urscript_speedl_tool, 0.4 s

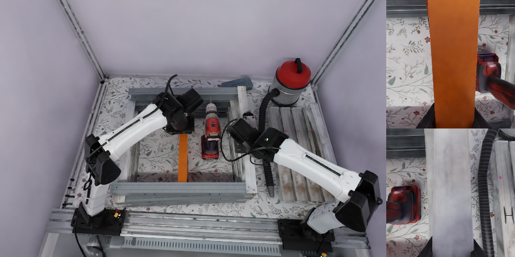R 194 769 375, 7 84 54, 100 -7 -2, 34. L -43 775 430, 10 97 24, 99 -10 -1, 32. Camera 955, -1 87 49, 100 1 0

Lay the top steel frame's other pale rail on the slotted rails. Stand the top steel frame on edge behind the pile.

speedl(in_tool([-0.006, 0.033, 0.007, 0.43, -0.04, 0.24]), a=5) # right
rq_move(231) # right
speedl(in_tool([-0.001, 0.001, 0.000, 0.00, 0.00, 0.01]), a=5) # left
rq_move(228) # left
